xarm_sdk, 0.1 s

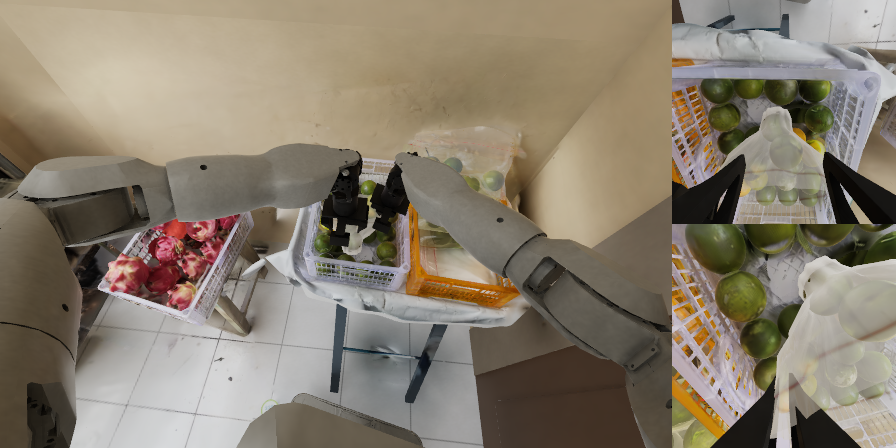R 664 90 155, 4 12 -99, 7 99 12, 8. L 547 175 221, -2 -3 -100, -15 99 -3, 66. Base. Head 17 57. Camera 137 77 888, 52 16 -84, 29 -96 0
right.set_servo_cartesian([664.1, 89.5, 154.8, 172.9, 1.9, 176.0])
right.set_gripper_position(77)
left.set_servo_cartesian([547.2, 175.1, 221.4, -178.4, -1.6, -171.2])
left.set_gripper_position(624)
base.move(0.0, 0.0, 0.0)
head.move(17.4, 57.1)

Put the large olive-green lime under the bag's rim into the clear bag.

right.set_servo_cartesian([669.7, 92.9, 155.6, 174.0, -0.1, 175.7])
right.set_gripper_position(0)
left.set_servo_cartesian([542.9, 174.7, 213.8, -178.4, -1.8, -171.0])
left.set_gripper_position(621)
